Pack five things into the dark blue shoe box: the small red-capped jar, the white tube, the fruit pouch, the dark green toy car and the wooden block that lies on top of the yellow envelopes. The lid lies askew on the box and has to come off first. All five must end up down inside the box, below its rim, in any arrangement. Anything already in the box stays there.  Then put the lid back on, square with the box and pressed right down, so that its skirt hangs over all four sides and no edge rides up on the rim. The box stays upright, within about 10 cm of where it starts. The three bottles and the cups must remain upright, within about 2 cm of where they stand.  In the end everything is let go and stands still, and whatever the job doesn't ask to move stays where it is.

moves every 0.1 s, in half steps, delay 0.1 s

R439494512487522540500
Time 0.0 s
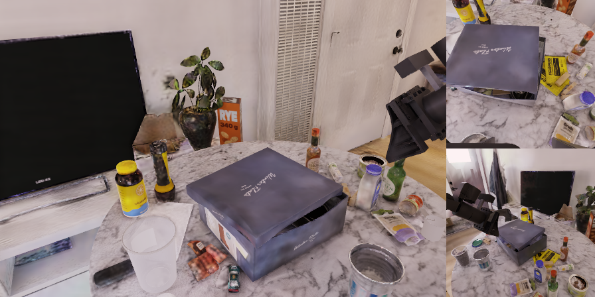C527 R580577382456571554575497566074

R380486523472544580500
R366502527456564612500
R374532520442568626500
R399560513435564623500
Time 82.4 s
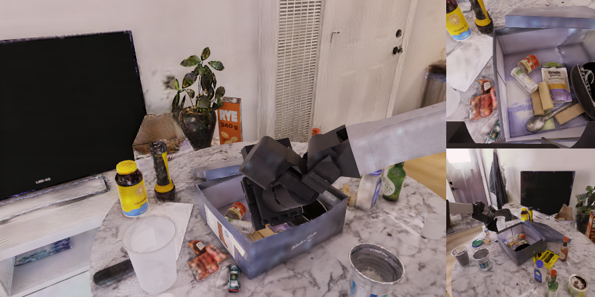C527 R513612372476568569594500533047

R438544425512508519500
R440582455509506511500
R447600481506506501500
R447584497504504501500
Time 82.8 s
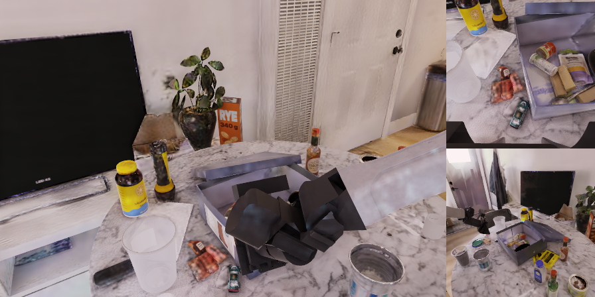C527 R506622358474563573595502533047

R450526502503502508500
R454482504504502516500
R462460503502502516500
R468462502502500514500
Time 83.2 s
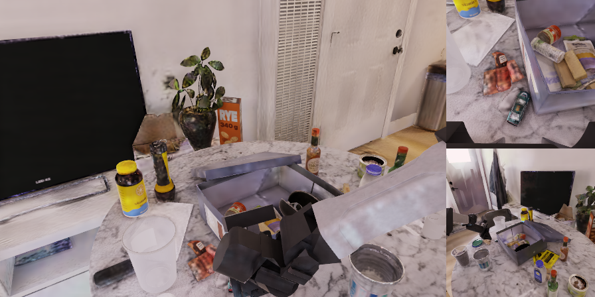C527 R504634359477563574595498531047

R474468499502500512500
R478474499501500510500
R480476499501500508500
R484480498501500506500
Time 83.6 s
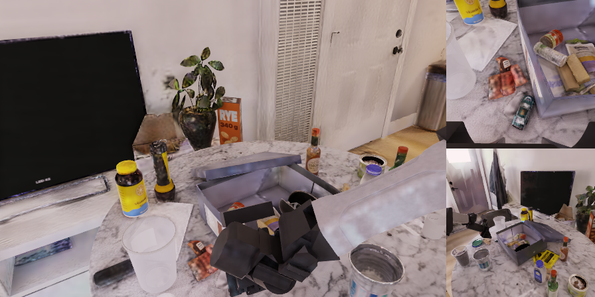C527 R501631359475562574595501531047

R494490499
R502502498
R505506495
R506506497
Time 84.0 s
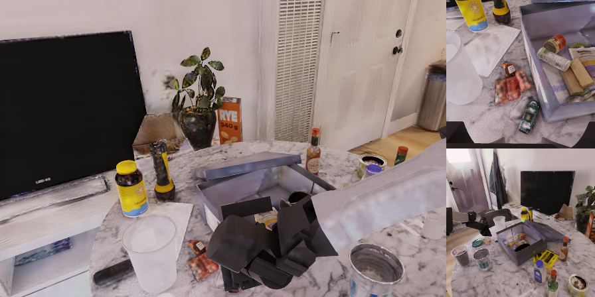C527 R499629359473561575595504531047

R506506497
R506506497
R506506497
R506506497
R506506497
R506506497
R506506497
R506506499
R506506499
R506506499
R513528521511518495500
R519550542523536491500
R500566546523534493500
R481570543518526498500
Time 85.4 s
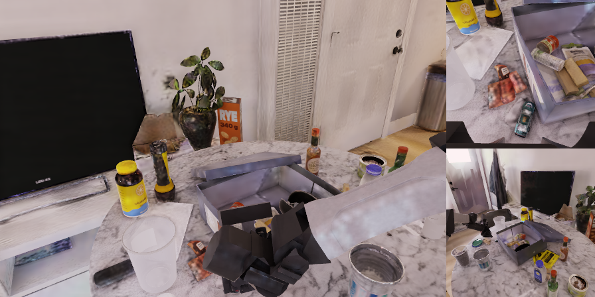C527 R500633362481557580597501523047

R478550533510514503500
R474528530507508509500
R481518529505506507500
R483522528503504508500
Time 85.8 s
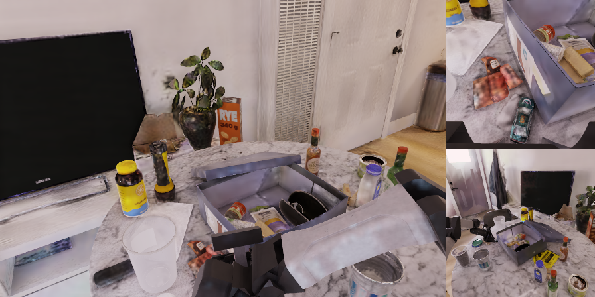C527 R499645364488554583598495517047

R483514526501504508500
R485506526501504508500
R483496522501502508500
R482492520501502510500
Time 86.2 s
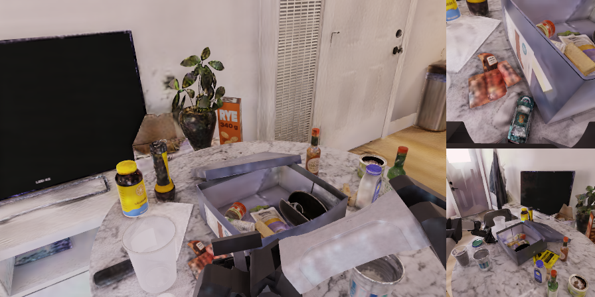C527 R499648365490554584599494516047

R482492518501502510500
R482494518501502510500
R484494516501502508500
R487496512
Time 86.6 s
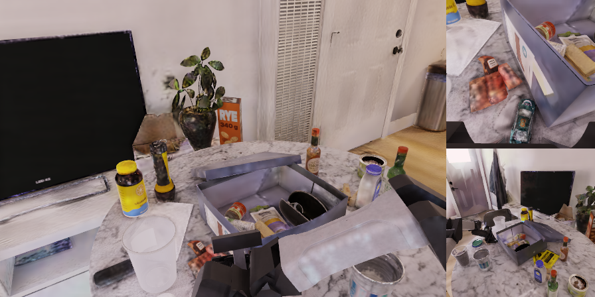C527 R498648367489553584599497515047

R493498505
hold
R499502496
R501502496
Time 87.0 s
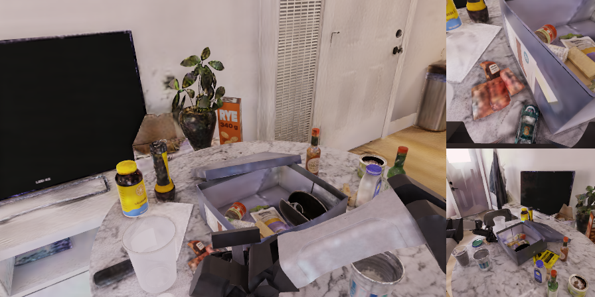C527 R497647368488553584599500514047

R501502496
hold
hold
R502502498500500498460
R502502500500500498460
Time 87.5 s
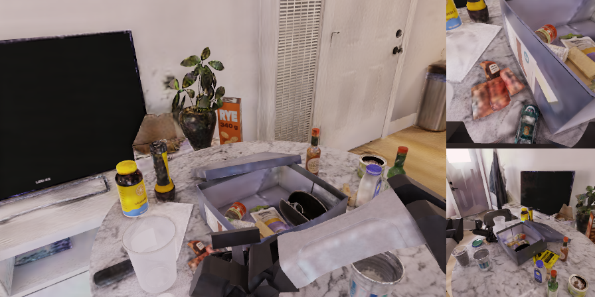C527 R497647368488553584599499514041

R502500500500500498466
R504500499500500498476
R504500499500500498476
R504500499500500498476
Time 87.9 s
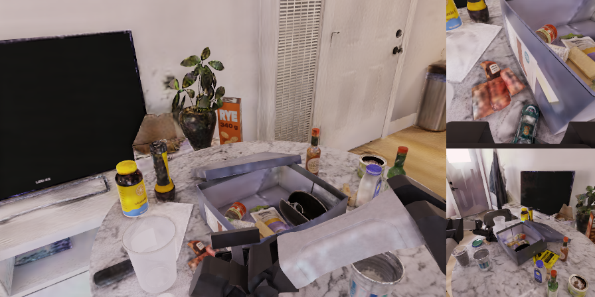C527 R497647368488552584599499514025

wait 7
R495478489499490496490
R485454480499480494490
R483422474499474492490
R478392469497470494490
R468346472497468504490
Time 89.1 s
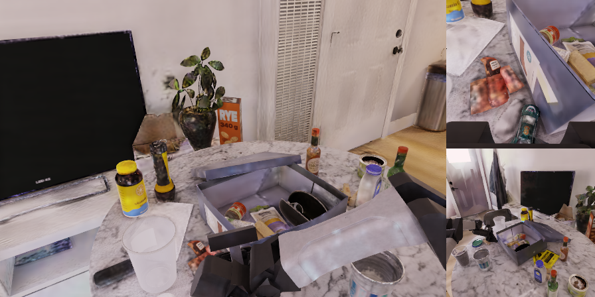C527 R498647367487554583597491521025

R465308478497466510490
R469298496496468517490
R473306511497470521490
R489346542496474519490
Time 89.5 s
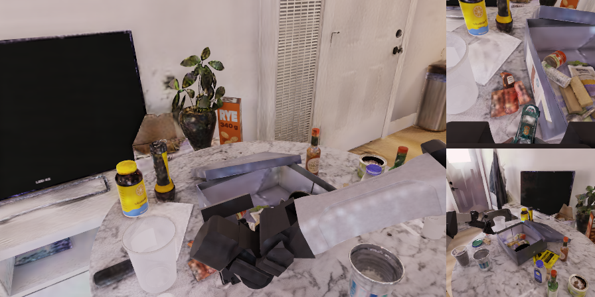C527 R495625365476555580593491535025

R505384574496478517490
R530428611495484511490
R545450633493488509490
R550456643495490511490
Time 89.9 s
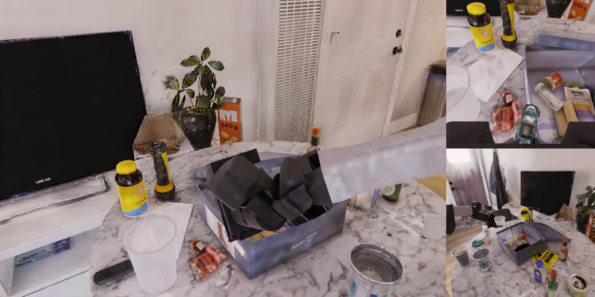C527 R501613380470559575591493542025

R546450643496492515490
R535450631498492518490
R526450622501492522490
R517470603505492524490
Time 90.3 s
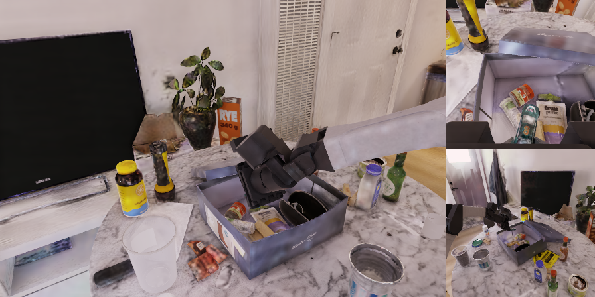C527 R512615401474563573592493539025

R512492591505492522490
R507526572504492518490
R502548562504494516490
R503580552501496510490
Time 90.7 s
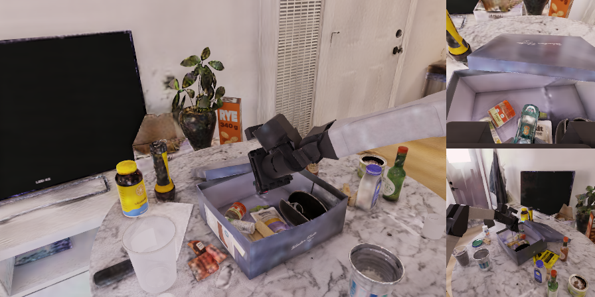C527 R518617416471562573592497539025

R510608545497496504490
R508602531
R501580522499498504490
R492556515503498506490
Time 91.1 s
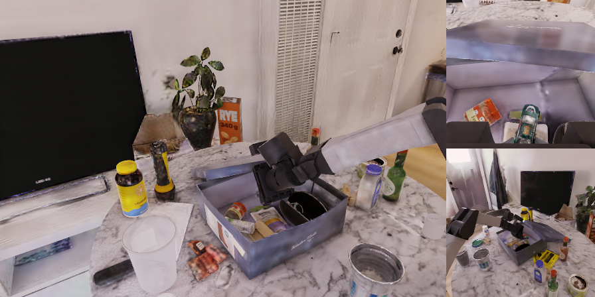C527 R523633422473565571592496538025

R485546512503498508490
R483526510505498509490
R483510508505496509490
R483500506505496509490
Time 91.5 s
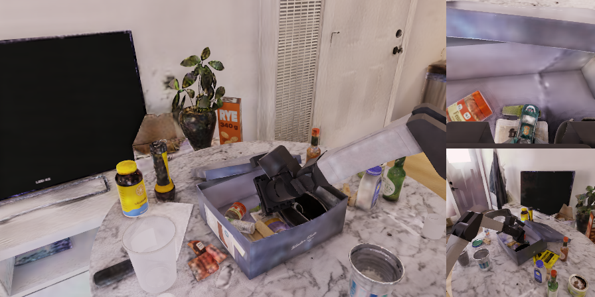C527 R523641423475566570592495538025

R484500504503496510490
R484502504503496508490
R486502504503498508490
R488502504503498508518
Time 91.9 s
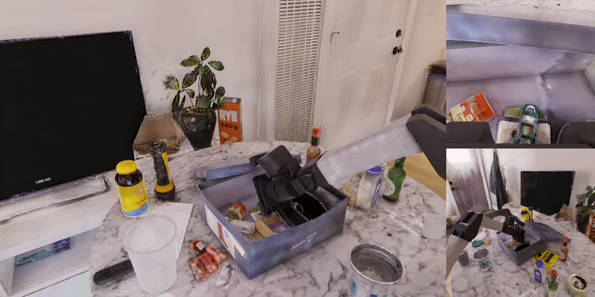C527 R522641423473565571592496539025

R492502501503498506518
R496502501501500504518
hold
hold
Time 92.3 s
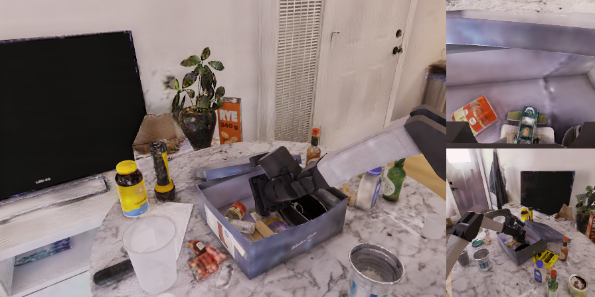C527 R521641424471563572592498539043

R504504498
R504504498
R504504498
R504504498
R504504498
R504502498
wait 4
R507472491498504500500
R514442480496506502500
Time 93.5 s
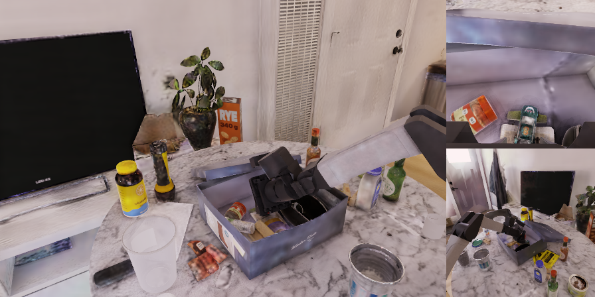C527 R521641424471564571592498539043

R502400488497520525500
R488352502504534548500
R481334525508554578500
R481338541511572599500
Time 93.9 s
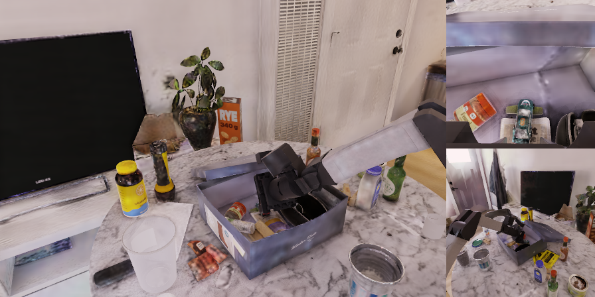C527 R523636421472565571595508530043

R488368550510582608500
R493392555508584608500
R503408558505586606507
R508408560505588606507
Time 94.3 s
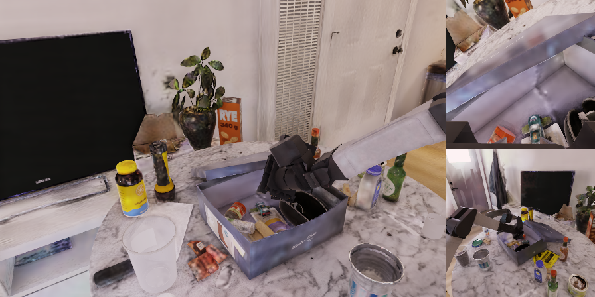C527 R521626426476553582585551491045

R514408559507588602510
R517416554506588598500
R507412558507580590507
R495408559509570584500
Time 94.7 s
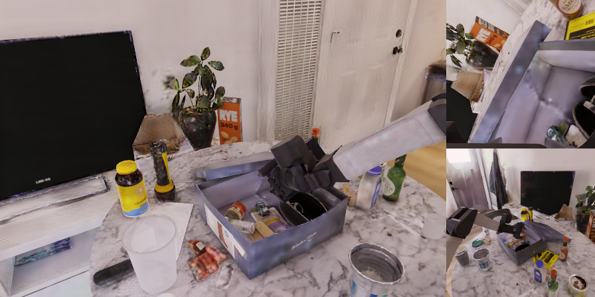C527 R523619432488546588552578466056

R482428563510550561500
R479456557509532541500
R484498546505518520500
R490524535502510504500
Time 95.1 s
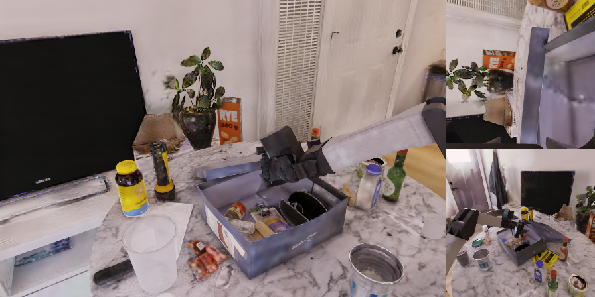C527 R519610440494540592517591462058

R499520524502508498500
R505500520504506499500
R506476517504506501500
R504464518506506503500
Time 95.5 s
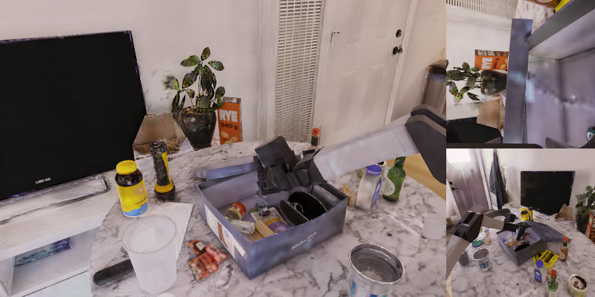C527 R518618442496542591518590459058

R502464516506506503500
R502462516507506505500
R502466514506506503500
R503478510504504501500
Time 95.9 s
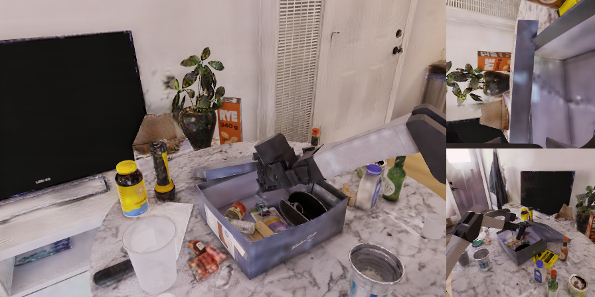C527 R518615443497540591516591461058

R505490505
hold
hold
hold
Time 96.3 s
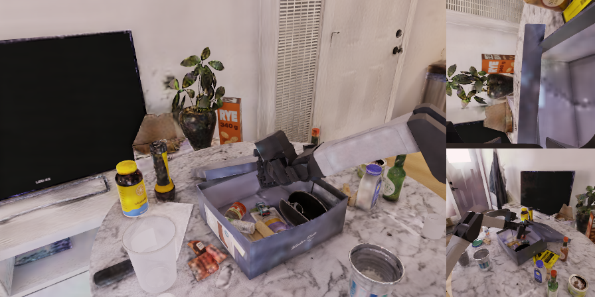C527 R518613444498539592515591462058

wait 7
R484510502491482505500
R470520504479464513500
R473524509476458515500
R481522512475456513500
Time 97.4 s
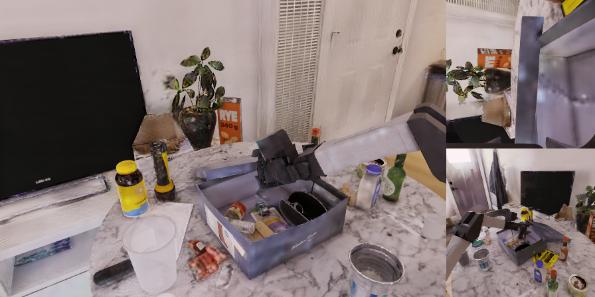C527 R517615445491543590515590458058

R485520508477458513500
R480516499479456511500
R490512501483464510500
R501508508487472508500
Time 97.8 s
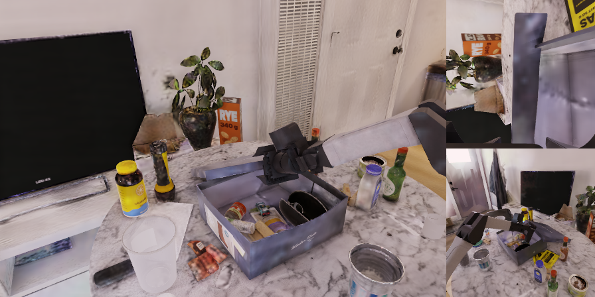C527 R518618450475551582516586451058

R501504504493480505500
R496502499496486502500
R487500490498488502500
R484500486498490500500
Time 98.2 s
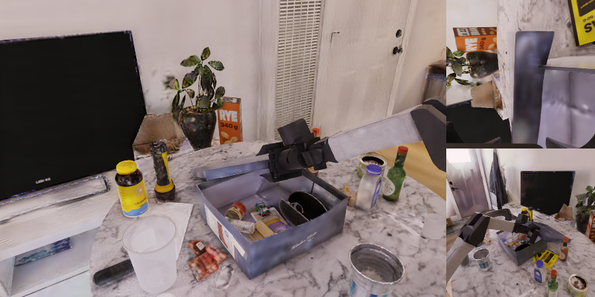C527 R521618452469553579517584449058

R484500486498492500500
R484500488498492500500
R486500488500494500500
R489498489
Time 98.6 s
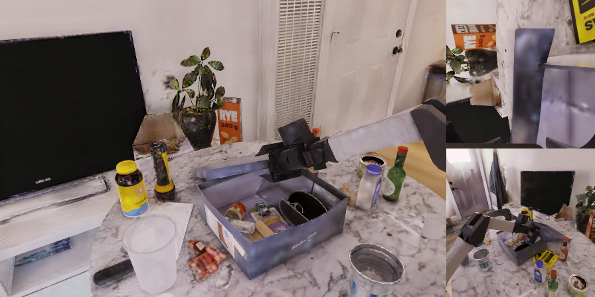C527 R520619452468554578518584449058

R491498493
R493498495
hold
hold
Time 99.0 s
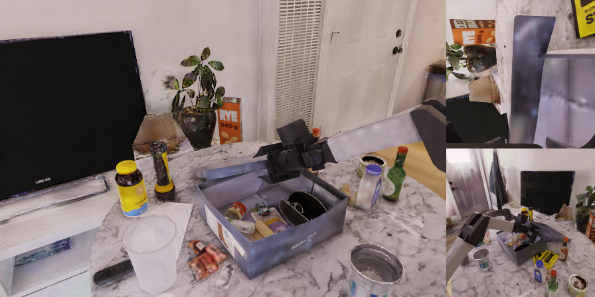C527 R518619450466554577519584449058

R502498504
R502498504
R502498504
R502498504
R502498504
R502498504
R502498502
hold
R502498502500500502484
R502500502500500502484
R502500502500500502479
R500500502500500502493
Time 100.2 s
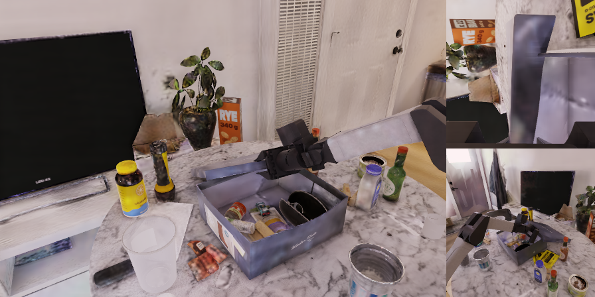C527 R518619450466554577519584449035

R500500500500500502464
R502508498498500498474
R501510496498500498476
R503510496496500497477
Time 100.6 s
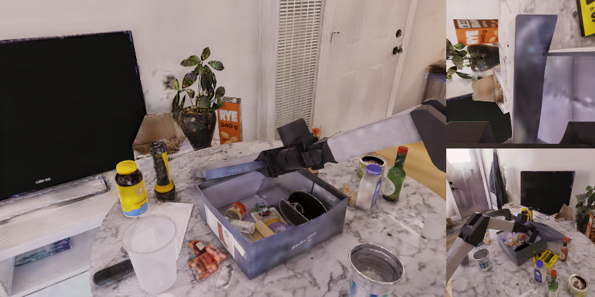C527 R518617451465552578517585450024

R503510496496500497477
R504510498
R503510496
R503510496
R503510496
R503510496
R503510496
R503510496
R504508498
R501508496
R501508496
R500466502514500502490
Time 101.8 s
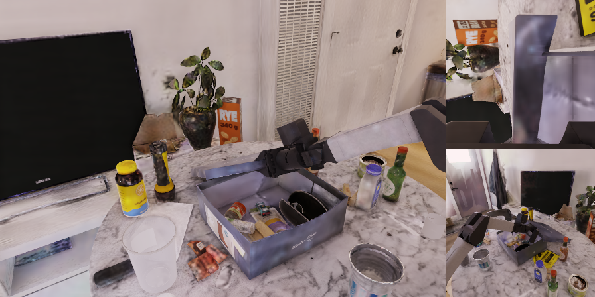C527 R518617451465553578517585450024

R501424508530502510490
R499384508542502517490
R493344511555502523490
R499328480562498528490
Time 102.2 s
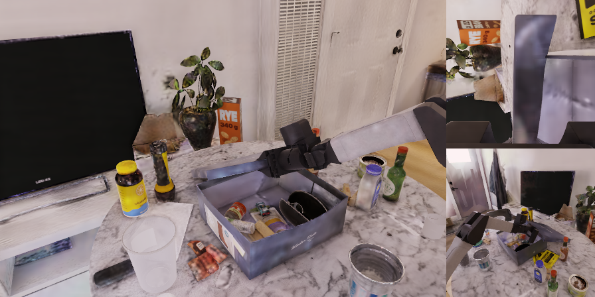C527 R519616450465550579518587453023

R505318443567496532478
R512326408565492534479
R510330388563488532479
R511352380554486529490
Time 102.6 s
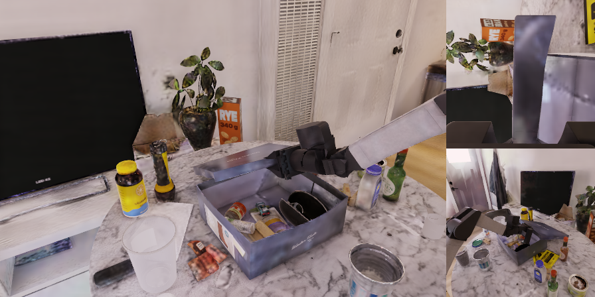C527 R524608439461538584519592467022

R515372379547488524490
R517392383539488519490
R518410385530488514490
R518416385526488515490
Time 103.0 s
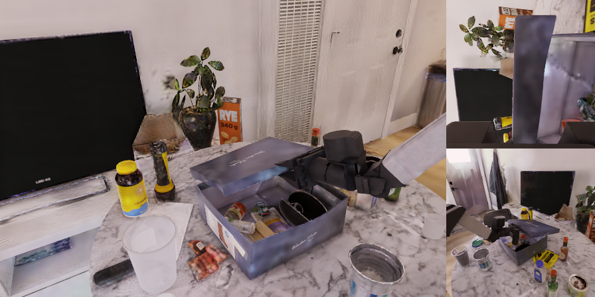C527 R528601418453529584521595479022

R515422383522486513490
R508436406520488516490
R504444433519492522490
R501448474520498528490
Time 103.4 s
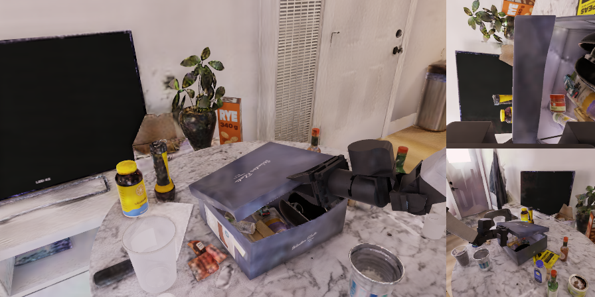C527 R531600399447529580527595483022

R503458490520502528490
R503482494515502522490
R501506494510502517490
R500502498510502517490
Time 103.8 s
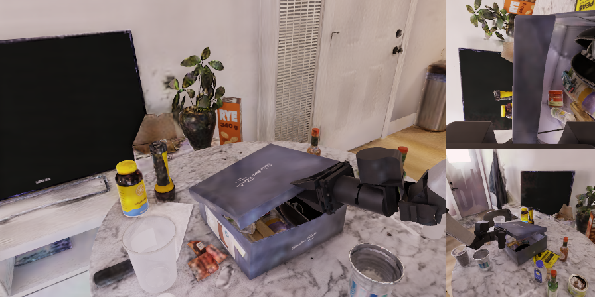C527 R533602396446527579525596485022

R500496498510502515490
R500490498508502513490
R500488498507502511490
R500488498507502511490
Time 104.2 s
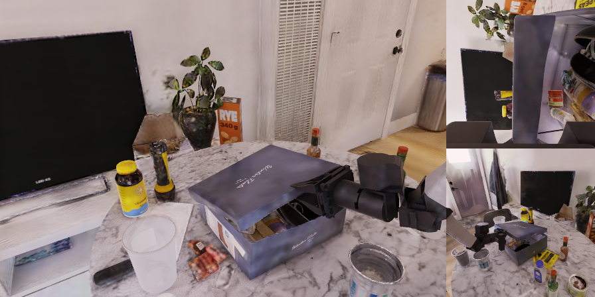C527 R533603396445525580524596486022

R500488498507502511490
R498486498507502511490
R498484500507502509490
R498482500505502509490
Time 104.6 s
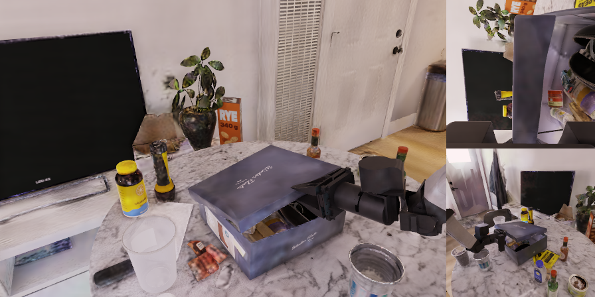C527 R533604395445524580522597487022

R498480502505502507490
R496478502505502507490
R497478504505502507490
R497478504505502507490
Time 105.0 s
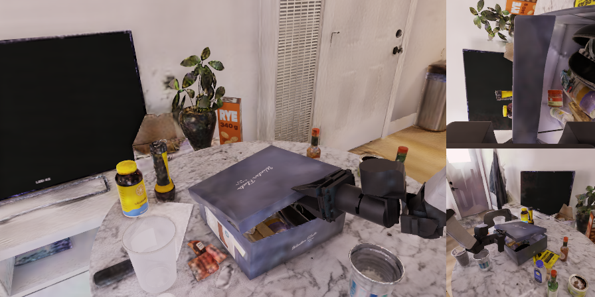C527 R533604395445523580522597487022

R497480504503500508490
R497480504503500508490
R497482504503500506490
R497484504
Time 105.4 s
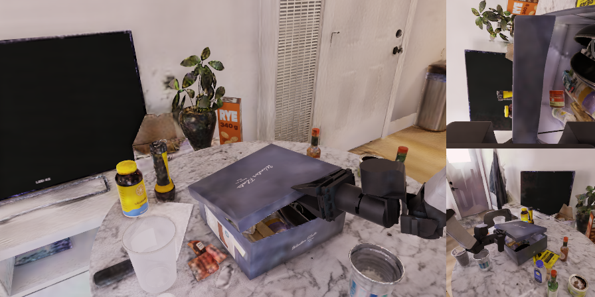C527 R533604395445522581521597488022

R499488504
R499490504
R498490502
R498492502
R498492502
R499488508505500505490
R502484514509500507490
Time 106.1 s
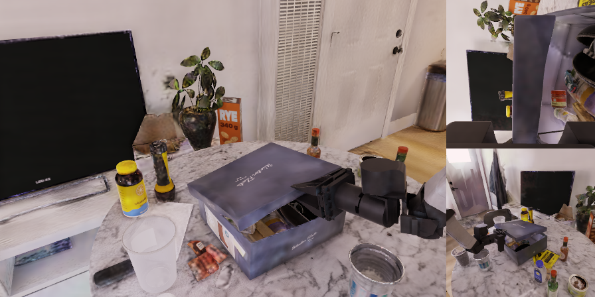C527 R533603395445521581520597489022

R508488515507500507490
R518500516502504502490
R524508511
R525514505498504496490
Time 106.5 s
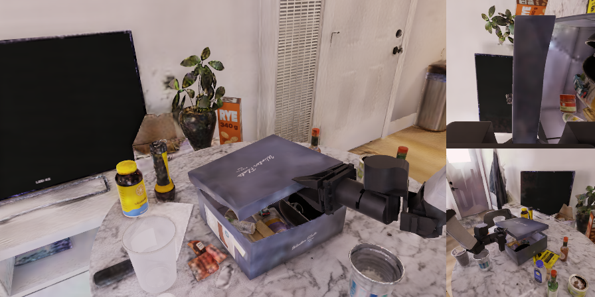C527 R534599398446515583516598492022

R529516502
R533512502498504498490
R531510502496504499490
R526506501496504501490
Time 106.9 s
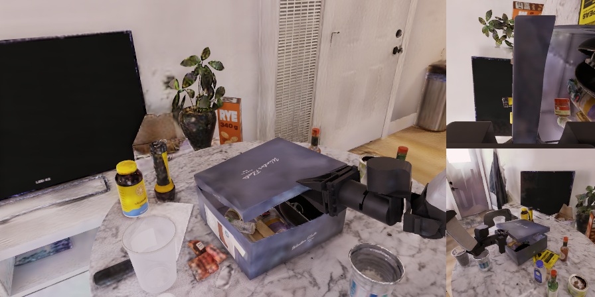C527 R537602399448517583517598490022

R520510497492504501490
R518516496490502501490
R515518494486502504490
R513522494485502506490
